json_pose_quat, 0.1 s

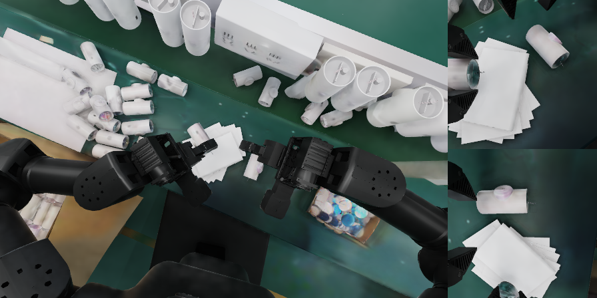R 326 -51 106, 10 25 -96, 14 95 26, 66. L 299 91 94, 32 -29 -90, -65 62 -43, 43. Camera 264 29 764, 7 2 -100, 23 -97 0
{"right": {"position": [0.326, -0.051, 0.106], "rotation": [0.040, 0.076, 0.988, 0.130], "gripper": 0.066}, "left": {"position": [0.299, 0.091, 0.094], "rotation": [0.090, -0.384, 0.897, -0.201], "gripper": 0.043}}

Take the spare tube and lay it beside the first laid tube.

{"right": {"position": [0.325, -0.045, 0.110], "rotation": [0.043, 0.077, 0.987, 0.138], "gripper": 0.069}, "left": {"position": [0.293, 0.085, 0.096], "rotation": [0.088, -0.348, 0.911, -0.203], "gripper": 0.036}}
